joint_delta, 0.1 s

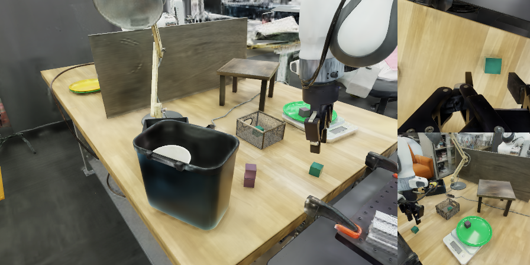R joints -64 0 64 -168 -15 159 -2, 285 1 82, -15 -9 -98, -27 96 -5, 48. Camera 24 560 428, 70 -52 -50, -60 -80 -2

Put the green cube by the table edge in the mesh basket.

R667696207560105523813501
